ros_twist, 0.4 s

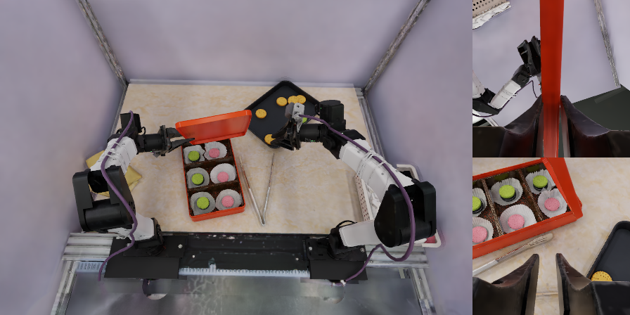R 315 -86 218, 19 94 -30, 98 -18 4, 19. L 314 195 219, 33 -89 -30, 90 21 38, 16. Camera -149 42 932, 48 0 -88, 2 -100 1

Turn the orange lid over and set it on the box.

right_twist: {linear: {x: -0.001, y: -0.001, z: 0.002}, angular: {x: 0.01, y: 0.00, z: 0.01}}
right_gripper: {position: 0.020}
left_twist: {linear: {x: -0.028, y: 0.022, z: -0.068}, angular: {x: 0.30, y: -0.93, z: -0.03}}
left_gripper: {position: 0.000}
